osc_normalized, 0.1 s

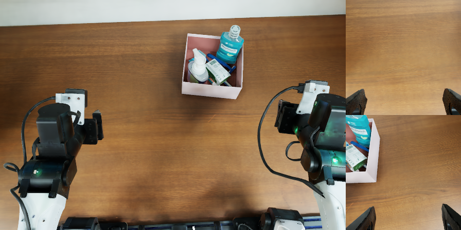R 293 -296 234, 75 -12 -66, -15 -99 0, 61. L 296 237 228, 75 -1 -66, -3 -100 -2, 69. Camera 20 25 910, 36 -2 -93, -4 -100 0

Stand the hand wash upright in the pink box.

[0.000, 0.000, 0.000, 0.000, 0.000, 0.000, -0.27, -0.002, 0.002, 0.001, 0.000, 0.000, 0.000, -0.41]
